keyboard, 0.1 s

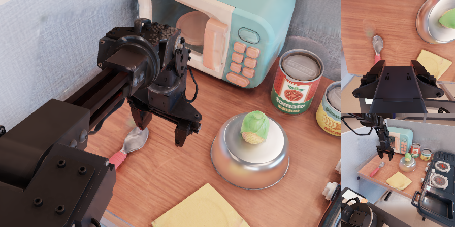R -9 508 349, 0 100 3, 88 1 -47, 49. Camera 613, 0 81 59, 100 0 0

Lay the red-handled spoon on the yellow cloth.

> a19 f13 s2 k1 e2 x5
